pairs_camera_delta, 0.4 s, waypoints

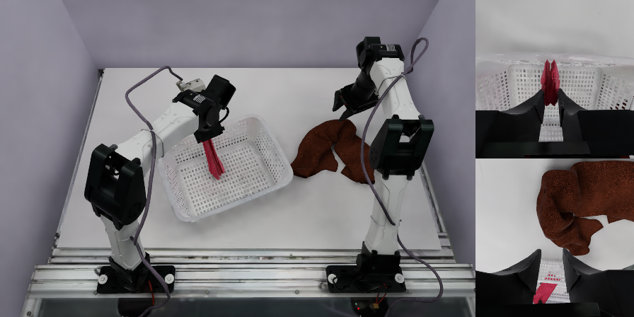R 316 -139 1026, -1 40 92, 37 85 -37, 34. L -91 -67 965, -18 -1 98, 90 -40 16, 15. Camera 953, 0 -50 -87

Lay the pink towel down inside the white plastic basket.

R: position x=+0 y=+0 z=+0 rotation rx=+0.4 ry=-0.2 rz=+0.0 grip=+1 | L: position x=+18 y=+33 z=-10 rotation rx=+7.4 ry=+17.8 rz=-9.6 grip=-15
